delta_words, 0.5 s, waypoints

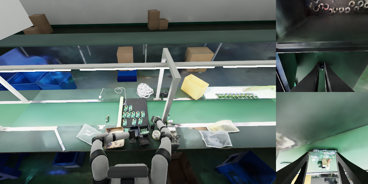R 207 1205 690, 23 87 43, -88 -1 48, 50. L -73 1201 449, 1 100 0, 14 0 -99, 9. Camera 1213, -1 71 70, 100 1 0

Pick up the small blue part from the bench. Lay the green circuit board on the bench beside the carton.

R right 2 away 4 tipaway 0 open 1 L near 1 tipaway 0 close 7
